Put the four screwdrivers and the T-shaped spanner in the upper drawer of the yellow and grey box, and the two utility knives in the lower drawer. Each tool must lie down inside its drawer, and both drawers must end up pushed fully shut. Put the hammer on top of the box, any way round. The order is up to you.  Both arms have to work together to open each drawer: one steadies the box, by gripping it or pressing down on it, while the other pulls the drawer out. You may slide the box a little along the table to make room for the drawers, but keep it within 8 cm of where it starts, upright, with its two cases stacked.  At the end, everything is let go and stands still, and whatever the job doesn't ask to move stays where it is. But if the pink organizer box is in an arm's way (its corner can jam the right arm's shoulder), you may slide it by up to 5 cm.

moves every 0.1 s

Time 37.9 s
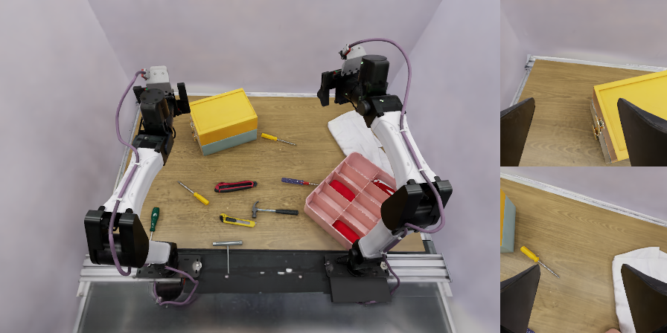C561 R569660410474542587596498529086 L439663401489515598599503511085

R492504502499499500460 L501509499500500500460
R484507503499498500460 L501518498499501499460
R466517507497496500460 L503540496498502498460
R449525511496495499460 L505551495499502497470
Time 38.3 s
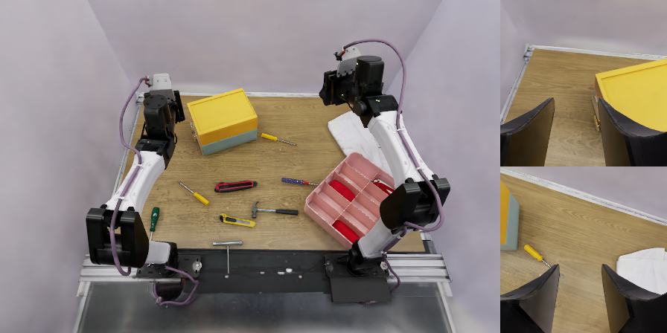C561 R564663410472545585595498532038 L439673399489521597599504511038

R438530514496494500460 L508559495501503496474
R435528517497494500470 L510558497503504494485
R438521519499496501494 L511555500505504494500
R440513522501497501500 L512553501506505493500
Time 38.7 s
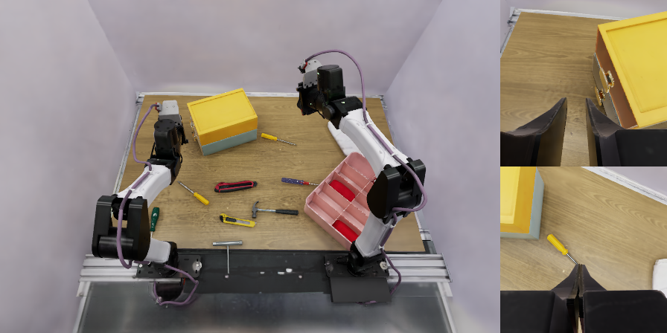C561 R543679412465555576591500542000 L440698395491529595600502509018

R438506523502497502500 L512551501507505493500
R437505523503496502500 L513549501507505492500
R437507522502496502500 L513548503508505492500
R437511520501496502500 L513546504508505492500
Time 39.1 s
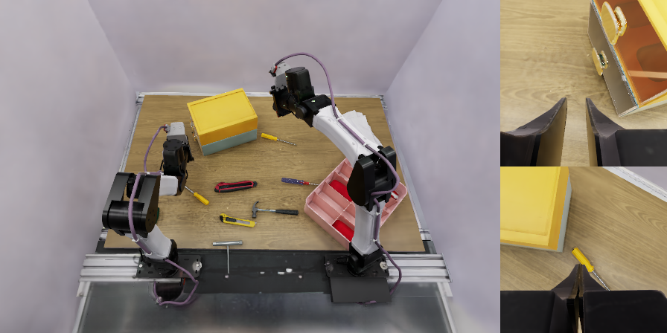C561 R523687416460557572587500549000 L442723392495534594600499506018

R437513519500496502500 L517528511510504493500
R438516517498496501500 L521510517511503494500
R451511513498498501500 L522488522513502495500
R464507509498499501500 L521479523513502496500
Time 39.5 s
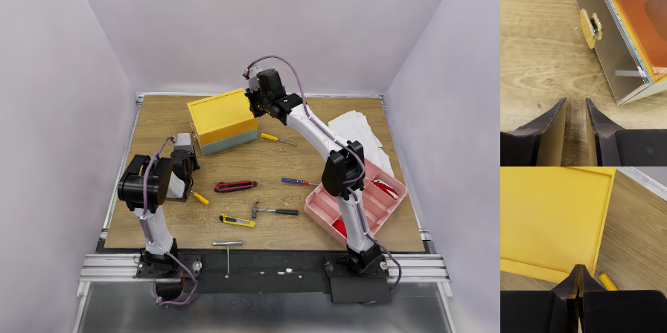C561 R503695421455558568584501555000 L447735392499535594600496502018

R483500503 L514476522511500496500
R495492502 L507477519510499497500
R500488503502503501500 L504481514508498497500
R501487503502502502500 L503483512507499498500
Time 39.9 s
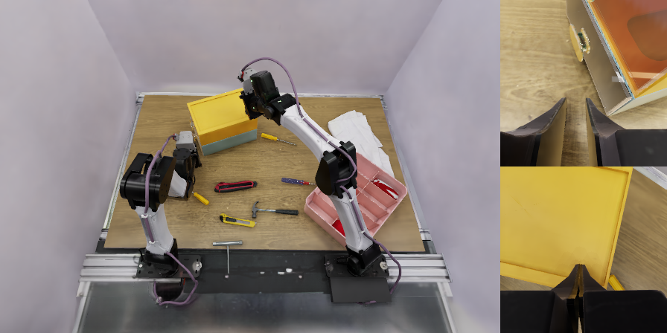C561 R501697420455560566583502555000 L448733394500531595600495501018

R500486504503502502500 L504485512506499498500
R500486503503502502500 L504485511506499498500
R499487503503502502500 L503487510505499498500
R500488503502502501500 L502491507504499499500
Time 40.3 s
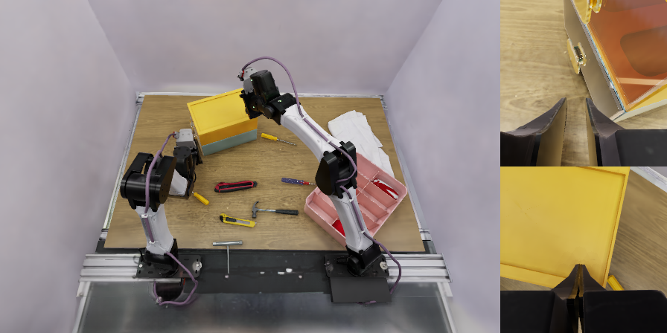C561 R501696421455560567584502554000 L449730397500527596600493502018

R500490502 L500496503
R499493501
R499503499
R500508498
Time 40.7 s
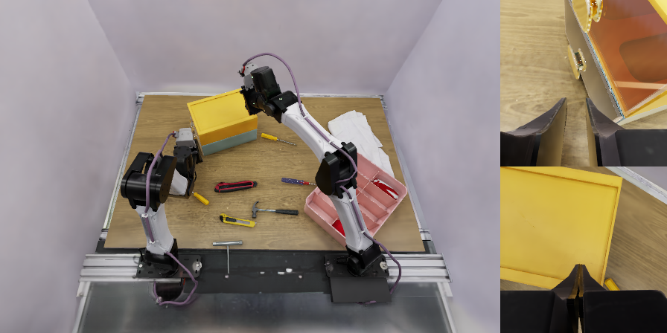C561 R501692422455557569585502553000 L449729398499525597600493502018

R499507498
R499507498
R499507498
R499506499
R500506499
R500506500
R500505500
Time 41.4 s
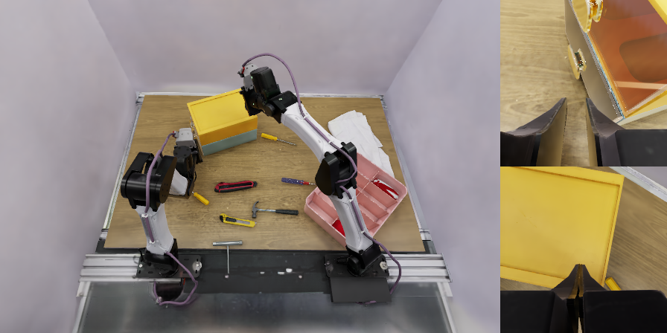C561 R501692421455558568585502553000 L449729398499525597600493502018

R500505500
R500504500
hold
hold
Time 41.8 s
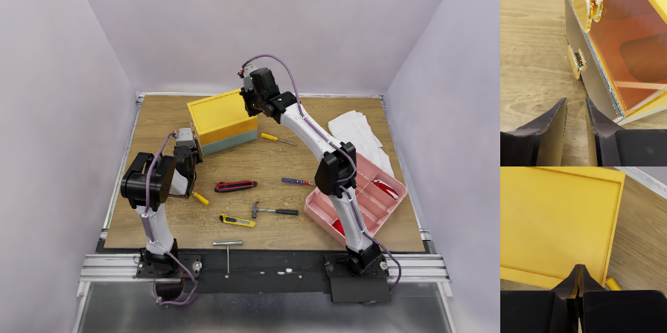C561 R500694421456558568585502553000 L449729398499525597600493502018

hold
R501506500 L506501504
R501513501 L511500508
R501517501 L511500510
R500510504503500502500 L506501510
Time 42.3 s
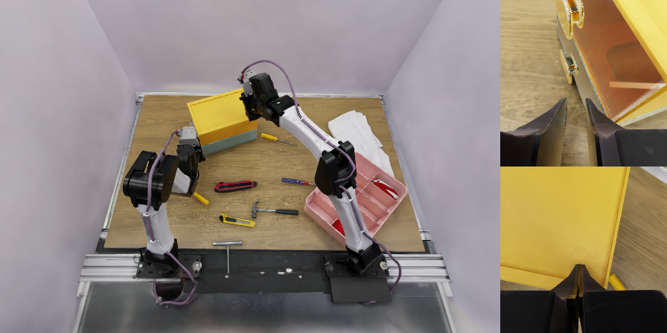C561 R501700421457560567585502553000 L452729400500525597600494502018

R499503505504500503500 L498502509
R502507501 L497502511
R503509499 L496501512
R505512497 L496500513
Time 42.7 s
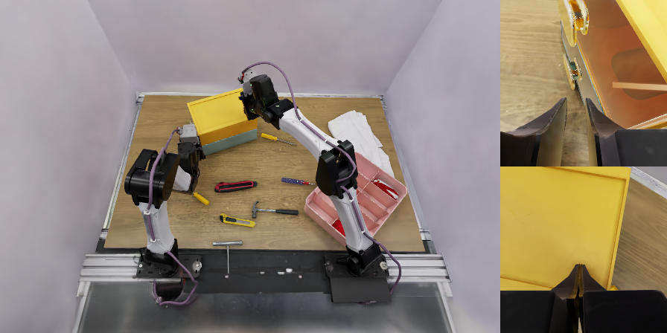C561 R499700423454555570585502553000 L451729402498525597600494504018

R505514495497500498500 L497500512
R506516494496500498500 L497499512
R507518493495499497500 L497500512
R507520492494499497500 L497500512
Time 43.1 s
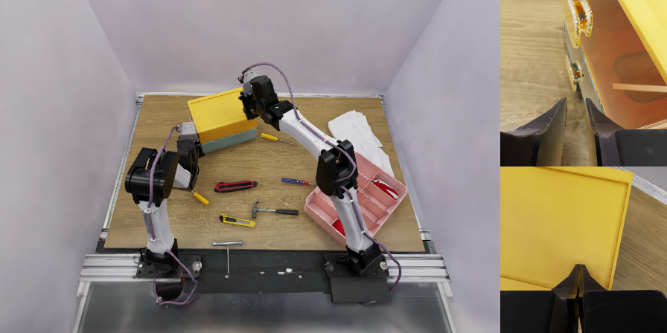C561 R499699424454552572585502553000 L450729405497525597600494504018

R508520491494499496500 L498500509
R508520490493499496500 L499500506
R509520489493500496500 L500500504
R509520489492500496500 L500500504
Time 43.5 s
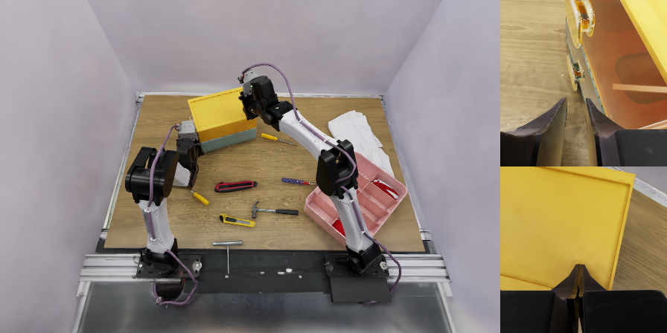C561 R499699425454551572585502553000 L450729406497525597600494504018

R509520489492500496500 L500500503
R509520489492499496500 L500500504
R508520489492499496500 L500500503
R507520489492499495500 L500500502
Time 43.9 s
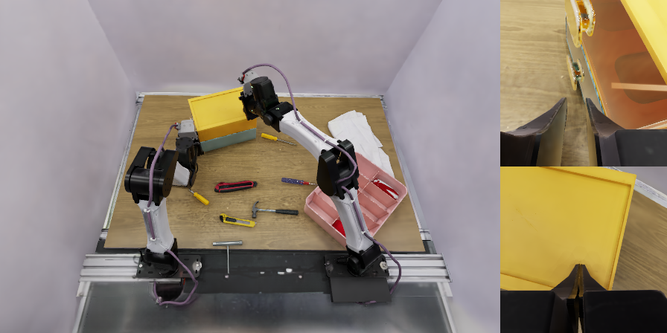C561 R499699424453551573585502553000 L449729406499526597600493503018

R505518489493499496500
R504517489493499496500
R505518490493499496500
R504518491493499496500
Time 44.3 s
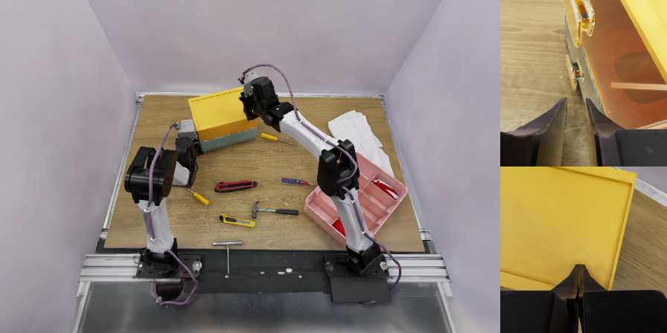C561 R499699424454551572585502553000 L449729406500526597600493502018

R504517491493499496500
R504517491493499496500
R504517491493499496500
R504517491493499496500
R503517491493499496500
R503517491493499496500
R503517491493499496500
R504517491493499496500
R504517491493499496500
R504517491493499496500 L503498500500503500500
R503517491493499496500 L506496499500506500500
R503517491493499496500 L505496503500506500500
R504517491493499496500 L503496507500505500500
R504517491493499496500 L502496509500503500500
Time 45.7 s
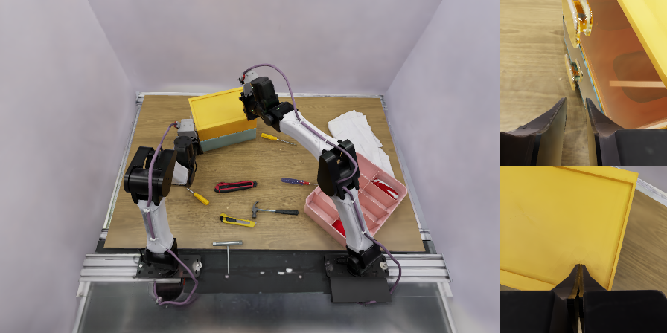C561 R499699424454551572585502553000 L449729407502526596600493499018

R504517492493499496500 L502496509
R503517492494499497500 L501497508
R503517493494499497500 L501497508
R502517493494499497500 L500498509
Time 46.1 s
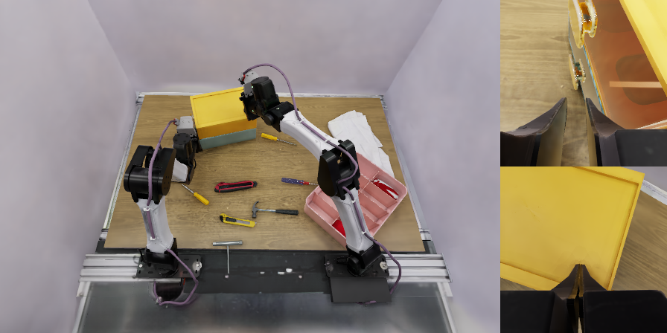C561 R499699424454552572585502553000 L449729410502526597600493499018

R502517493494499497500 L501498507
R502517493494499497500 L502499504
R502517494494499497500 L502499501
R502517494494499497500 L502499501
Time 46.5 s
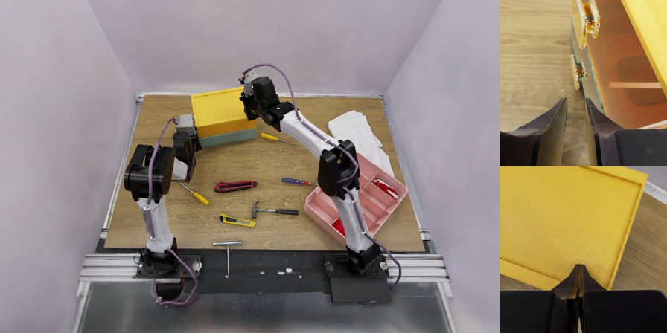C561 R499699424454552572585502553000 L448729411503526597600493499018

R502516494494499497500 L502499501
R502517493494499497500 L502499500
R502516493494499497500 L502499500
R502516493494499497500 L502499500
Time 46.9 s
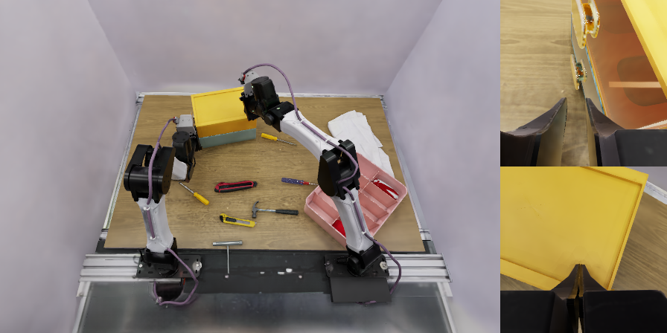C561 R499699424454552572585502553000 L448729411503526597600493498018

R502517494494499497500
R502517494494499497500
R502516494494499497500
R501516493494499497500
R501517493494499497500
R501517493494499497500
R502516494495500497500
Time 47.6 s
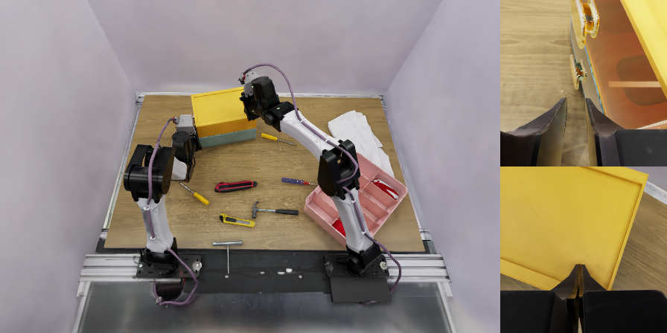C561 R499699424454552572585502553000 L448729411504526596600493498018

R502516494494500497500 L500499500500500500483
R503517494494500497500 L500499500500500500483
R503516495494500497500 L499499500500500500489
R503516494494500497500 L498501498
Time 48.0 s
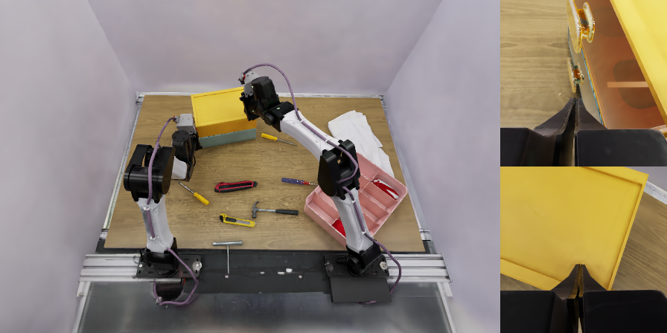C561 R499699424454552572585502553000 L449728412505526597600493497000

R503516494495500497500 L498502498
R503517494495500497500 L498501498
R503517494494500497500 L494501497
R503517494494500497500 L490502496
R503516494495500497500 L475502491499498500500
R503516494495500497500 L459502486
R503517494494500497500 L446502481499497501500
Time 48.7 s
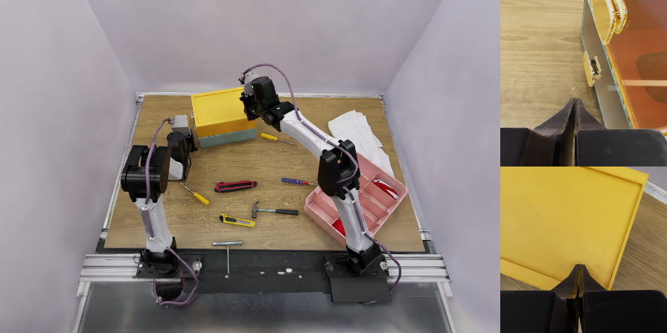C561 R499699424454552572585502553000 L442730410503528596600492499000

R503517495494500497500 L441496479
R503517495495500497500 L444489481504500502500
R503516494495500497500 L447486482505501502500
R503517494494500497500 L450487482505502502500
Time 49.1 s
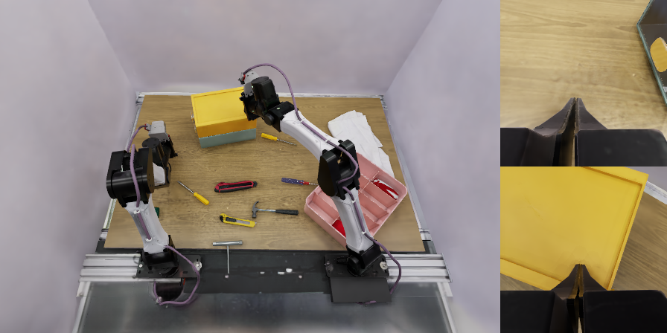C561 R499699424454552572585502553000 L422731404498530595600492505000

R503517494494500497500 L451489481504503502500
R503517495494500497500 L463489484503503502500
R503516494495500497500 L474490487503504502500
R503516494495500497500 L491491491503504502500
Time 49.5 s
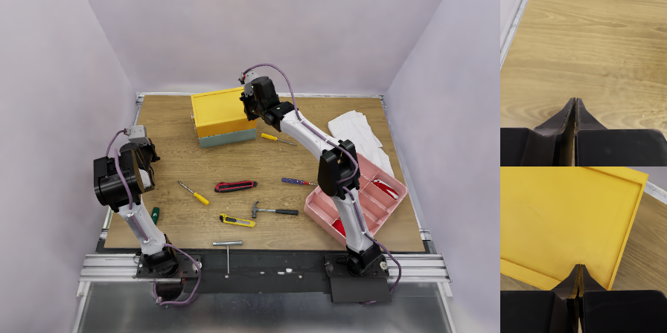C561 R499699424454552572585502553000 L407730400496528596600493507000

R503517494494500497500 L502493494502505502500
R503516495495500497500 L505494495502504501500
R503516495495500497500 L504494495502502501500
R503517494494500497500 L502494495
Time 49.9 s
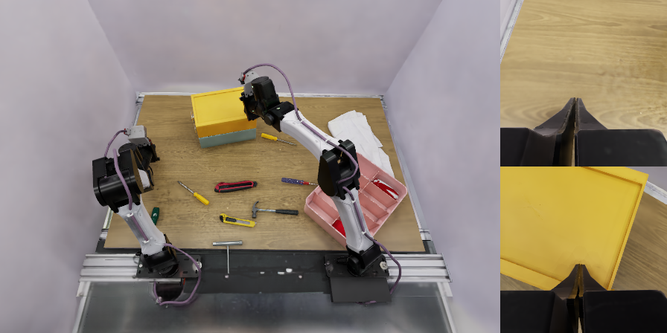C561 R499699424454552572585502553000 L408730400499528596600493503000

R503517494494500497500 L501494495
R503516495495500497500 L501494497
R503516494495500497500 L500494499
R503516494495500497500 L499496500
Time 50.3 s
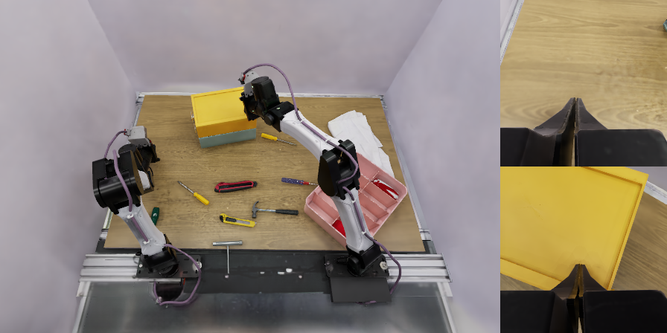C561 R499699424454552572585502553000 L409728399499527596600494503000

R503517494494500497500
R503517495494500497500
R503517495495500497500
R503517494495500497500
R503517494494500497500 L508501501499501500517
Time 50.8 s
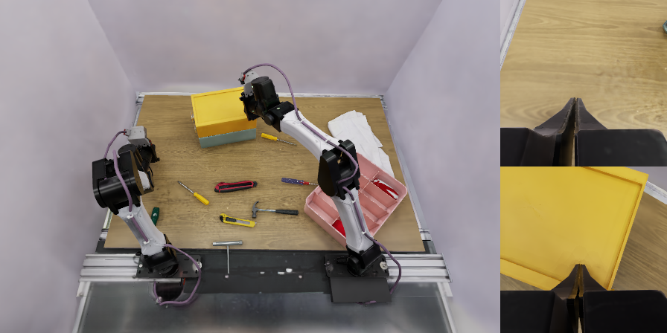C561 R499699424454552572585502553000 L409728399499526597600494503000

R503517495494500497500 L516501503499502500517
R503517495494500497500 L537499508500505499516
R503517494495500497500 L554499512499507499500
R503516494495500497500 L568499516499508499500
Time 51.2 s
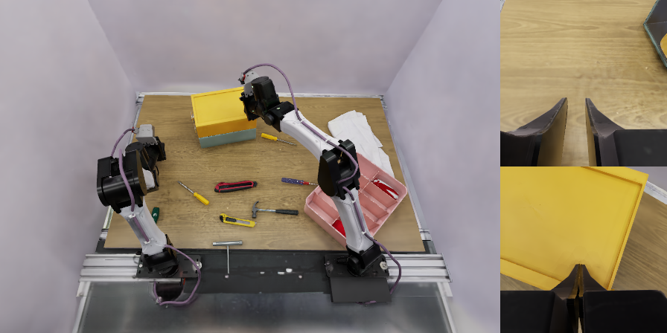C561 R499699424454552572585502553000 L419728401506526596600495495017

R503517494495500497500 L569498516499507498500
R503517495494500497500 L561498517499504498500
R503517495494500497500 L554497519500503498500
R503517494495500497500 L541499521
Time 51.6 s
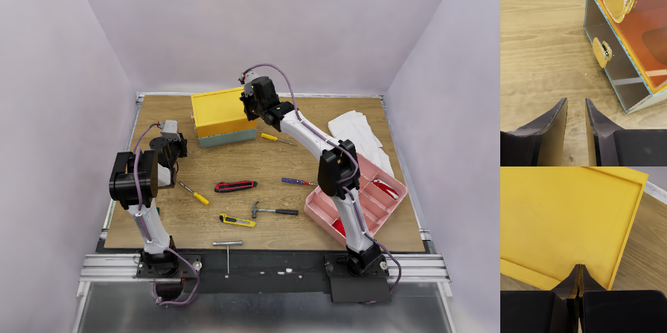C561 R499699424454552572585502553000 L440726405517525595598495483017

R503516494495500497500 L532503521499497498500
R503517494494500497500 L520511517497495498500
R503517495494500497500 L513517514495495498500
R503517494495500497500 L506517510495495498500
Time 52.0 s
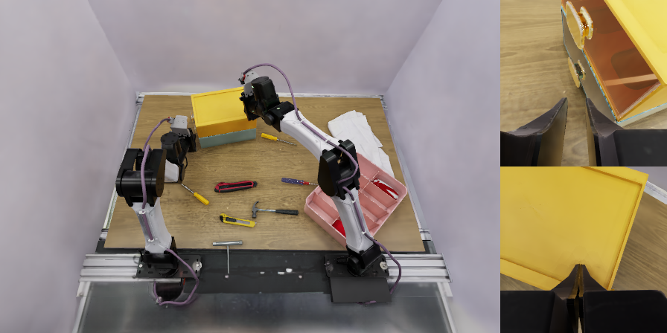C561 R499699424454552572585502553000 L446725409518523596598495483017

R503516494495500497500 L502515508495496498500
R503517494494500497500 L502513507496496498500
R503516495494500497500 L503512506496497498500
R503517495495500497500 L503512506496497499500
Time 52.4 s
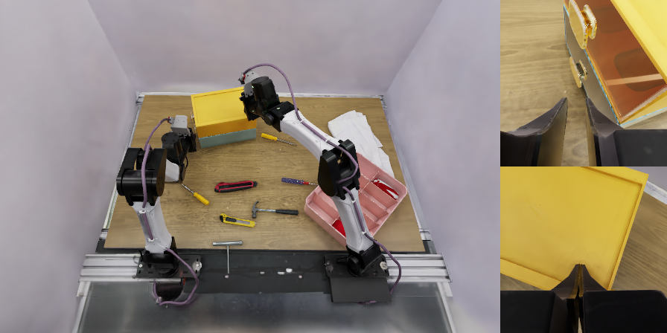C561 R499699424454552572585502553000 L446725409516523596599495485017

R503517494495500497500 L503512506496498499500
R503517494495500497500 L503511505497498499500
R503517494494500497500 L501509502497499499500
R503517495495500497500 L500504500
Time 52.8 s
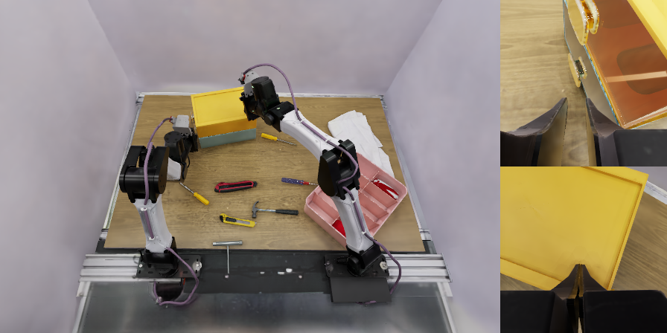C561 R499699424454552572585502553000 L447729410515526595599493486017

R503517495495500497500
R503516494495500497500 L500498501
R503517495494500497500 L500497501
R503517495494500497500 L500497501
R503516495495500497500 L500497501
R503517494495500497500 L501498500
R502517494495500497500 L500498500
R503517494494500497500 L500498500
R503517495494500497500 L500498500
R503516495495500497500 L500498500
R503516494495500497500 L501500505
R503516494495500497500 L501502508
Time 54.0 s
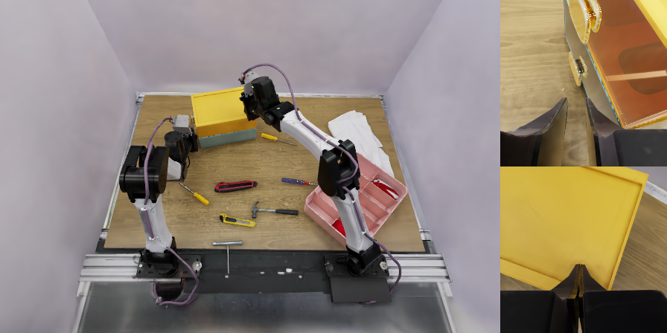C561 R499699424454552572585502553000 L447728411515526595599493487017

R503517495494500497500 L502504511
R503517495495500497500 L501507510
R503517495495500497500 L501508508
R503516494495500497500 L501506506
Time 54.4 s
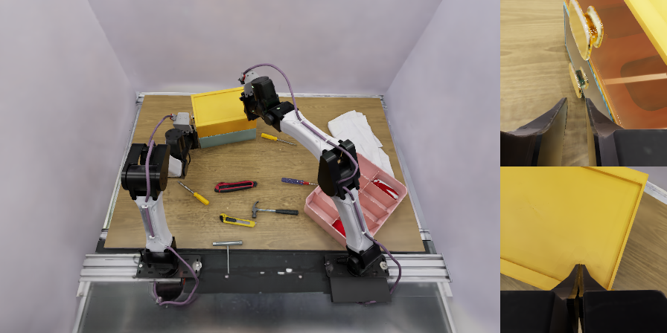C561 R499699424454552572585502553000 L447728414515525596599493487017

R503517495495500497500 L500505507
R503517494495500497500 L499507507
R503517495494500497500 L499509505
R503517495495500497500 L498510502
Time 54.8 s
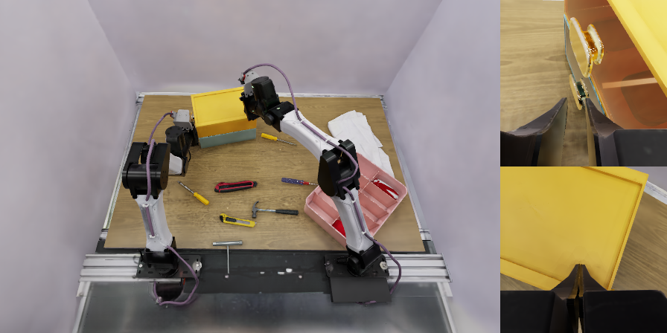C561 R499699424454552572585502553000 L447727417515524596599493486017

R503517495495500497500 L498510500
R503516494495500497500 L498510499
R503517495494500497500 L499509499
R503517495494500497500 L498509499
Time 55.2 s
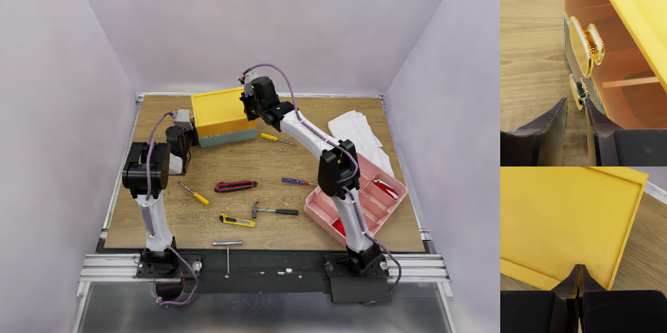C561 R499699424454552572585502553000 L447728417515524596599493487017

R503517495494500497500 L499509499
R503516494495500497500 L499506499
R503516494495500497500
R502517494495500497500
